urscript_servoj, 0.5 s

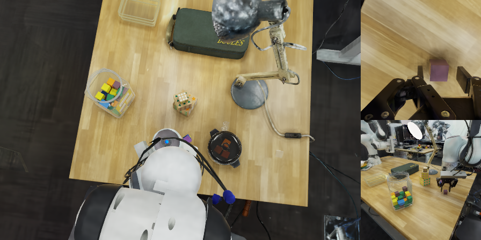R joints 3 29 0 -151 -29 180 78, 386 64 28, 0 0 -100, 73 68 0, 52. Camera 311 3 1109, 19 6 -98, 31 -95 0
servoj([0.0589, 0.5038, 0.0002, -2.6276, -0.5003, 3.1359, 1.3585])
rq_move(105)

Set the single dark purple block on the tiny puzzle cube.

servoj([0.0725, 0.5312, -0.0116, -2.6116, -0.4985, 3.1477, 1.3691])
rq_move(221)
